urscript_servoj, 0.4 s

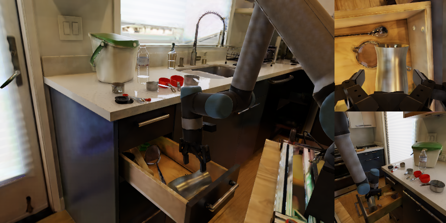R joints -191 -42 124 -160 -91 89, 435 45 -199, -21 2 -98, -96 17 21, 85. Camera 43 643 280, 64 -69 -35, -71 -70 7
servoj([-3.3357, -0.7353, 2.1631, -2.7888, -1.5902, 1.5468])
rq_move(0)

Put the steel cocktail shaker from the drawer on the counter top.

servoj([-3.3400, -0.7209, 2.1739, -2.8180, -1.5880, 1.5413])
